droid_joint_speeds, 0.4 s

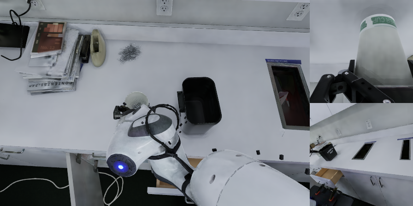R joints 59 27 -15 -109 -75 150 112, 565 467 110, 76 -3 -65, 4 100 1, 82. Camera 227 397 792, 45 0 -89, 1 -100 0

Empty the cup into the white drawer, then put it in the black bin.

[-0.01, 0.00, 0.01, 0.00, -0.01, 0.00, 0.01, 0.07]
